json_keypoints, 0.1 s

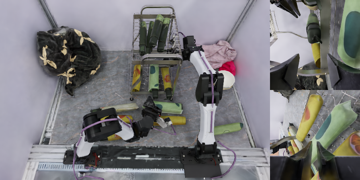R 507 -129 147, 22 86 -45, 36 -50 -78, 9. L 278 -55 105, 90 -42 -13, -12 3 -99, 56. Camera -158 12 962, 51 2 -86, 0 -100 -2
{"right": {"points": [480.4, -232.7, 200.8, 501.9, -121.8, 157.9, 512.3, -136.2, 135.4]}, "left": {"points": [170.6, -4.0, 120.5, 273.5, -53.5, 67.5, 283.0, -56.1, 143.0]}}

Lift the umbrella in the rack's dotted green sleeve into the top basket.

{"right": {"points": [480.2, -233.5, 199.9, 502.4, -123.0, 156.4, 512.5, -137.3, 134.3]}, "left": {"points": [177.4, -6.9, 119.6, 280.0, -57.1, 66.5, 289.5, -59.5, 142.4]}}
